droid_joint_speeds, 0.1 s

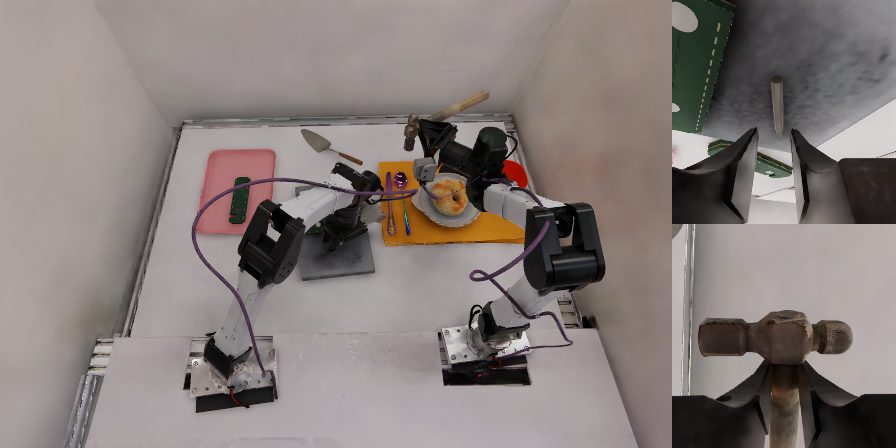R joints 0 93 51 38 -46 -89, 473 -206 275, 69 73 -6, 9 0 100, 20. L joints -46 133 109 -70 -3 18, 293 40 54, -2 10 -99, -90 -44 -2, 28. Camera -148 63 954, 49 -4 -87, -11 -99 -2

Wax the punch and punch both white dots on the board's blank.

[0.00, 0.00, 0.00, 0.00, 0.00, 0.00, 1.00, 0.01, 0.05, 0.01, 0.02, 0.02, 0.01, 0.70]
